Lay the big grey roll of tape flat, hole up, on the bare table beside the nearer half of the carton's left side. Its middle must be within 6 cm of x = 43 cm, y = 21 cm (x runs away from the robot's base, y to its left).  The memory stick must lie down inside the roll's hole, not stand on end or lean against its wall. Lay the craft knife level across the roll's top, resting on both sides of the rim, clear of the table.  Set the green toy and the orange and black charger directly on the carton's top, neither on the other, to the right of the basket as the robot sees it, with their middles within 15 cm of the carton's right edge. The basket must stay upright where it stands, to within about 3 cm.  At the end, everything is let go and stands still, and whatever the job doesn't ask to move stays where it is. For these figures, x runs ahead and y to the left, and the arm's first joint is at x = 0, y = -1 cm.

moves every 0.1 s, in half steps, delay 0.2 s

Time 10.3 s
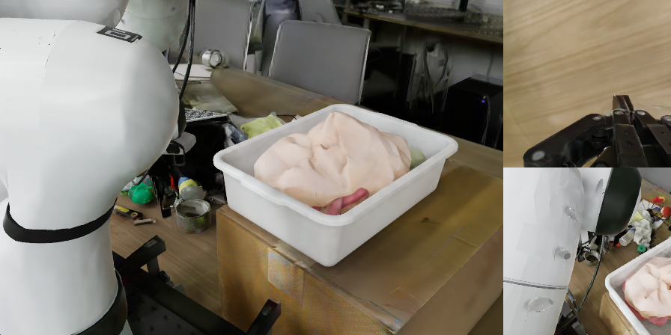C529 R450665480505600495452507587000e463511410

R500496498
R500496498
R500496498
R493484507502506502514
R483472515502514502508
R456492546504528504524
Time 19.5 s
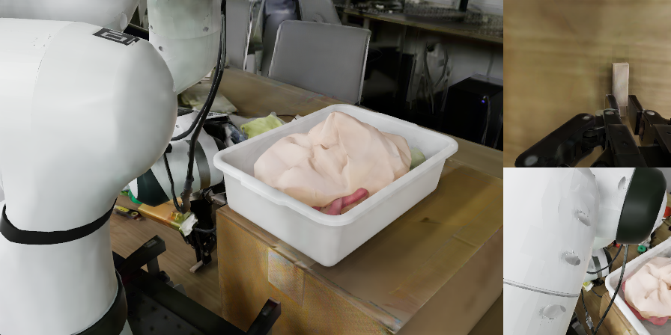C529 R473678455510599492423512562014e470513409

R500498496
hold
hold
hold
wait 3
R496498500
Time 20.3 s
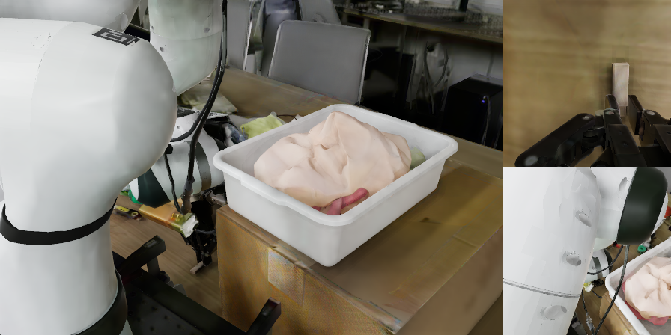C529 R473679454509599492423512562014e471513409

R496498500
R496498500
R498498500
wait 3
R500498500500502500520
R500498500500502500520
R500498500500502500520
R500498500500502500513
hold
hold
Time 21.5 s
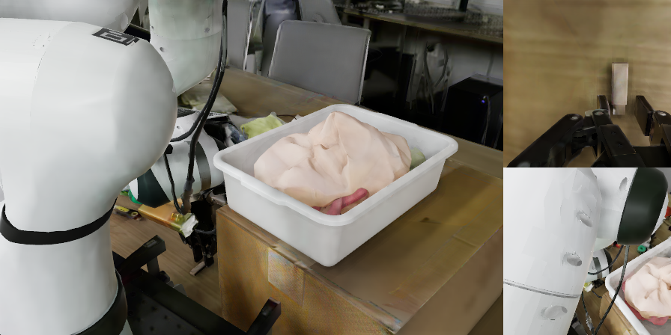C529 R473679454509599492423512562034e471512409

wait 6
R500472496500498500500
R498444494502496502500
R486408521504492504500
R472382551504488506500
R458400594505482508500
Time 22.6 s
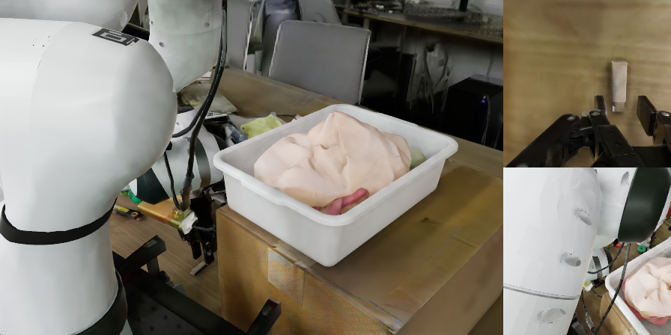C529 R471672456508600494422510562034e471508407

R450428623503482508500
R444460645503480508500
R441488659503480508500
R442510665501482508500
R442526665501482508500
